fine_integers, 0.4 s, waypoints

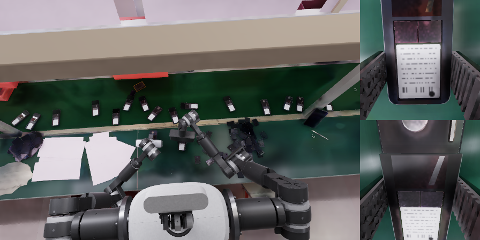R 433 -42 41, 0 1 -100, -17 -98 -1, 49. L 426 146 55, 28 -2 -96, -10 -99 -1, 49. Camera 14 -15 1316, 41 -2 -91, -7 -100 -1
43308,-4206,4137,-31220,2739,-9,4858,42561,14579,5545,30966,-1625,4475,4876

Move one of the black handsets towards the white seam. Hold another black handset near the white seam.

42627,-3055,1773,-31290,1928,-26,578,32194,9128,4084,30881,-1865,4376,716
